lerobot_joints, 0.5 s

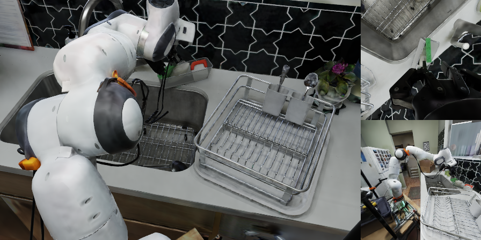R joints 3 22 -48 -99 29 140 30, 472 584 177, 27 38 -89, -10 92 37, 42. Camera 1 -210 848, 37 57 -73, 84 -55 0
{"j1.pos": 2.7, "j2.pos": 22.3, "j3.pos": -47.9, "j4.pos": -99.0, "j5.pos": 29.1, "j6.pos": 140.4, "j7.pos": 29.8, "grip.pos": 48}

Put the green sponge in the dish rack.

{"j1.pos": -4.4, "j2.pos": 25.7, "j3.pos": -41.5, "j4.pos": -97.5, "j5.pos": 36.0, "j6.pos": 141.9, "j7.pos": 19.3, "grip.pos": 47}
